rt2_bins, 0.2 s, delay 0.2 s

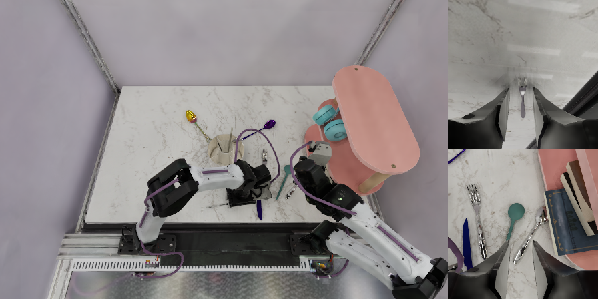R 219 -245 175, 83 -14 -54, -17 -99 -1, 28. L 160 3 17, 0 0 -100, -99 -16 0, 27. Camera -144 24 956, 50 1 -87, 0 -100 -1

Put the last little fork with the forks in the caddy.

0 128 128 128 128 128 128 173 127 128 130 130 130 128 255
